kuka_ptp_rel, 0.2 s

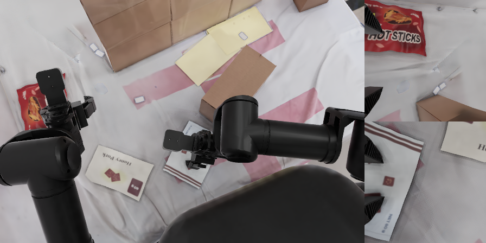R joints -14 -28 56 -111 -31 77 -7, 263 -56 16, 16 22 -96, 83 -56 1, 50. L joints -13 10 -11 -113 23 84 21, 504 191 164, 59 2 -81, -15 -98 -13, 79. Camera 152 29 976, 21 -10 -97, -44 -90 0

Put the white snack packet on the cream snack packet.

R: PTP_REL {A1 1.45, A2 -4.08, A3 2.79, A4 -3.94, A5 0.83, A6 -2.04, A7 0.41}
R: GRIP(48.9)
L: GRIP(78.6)
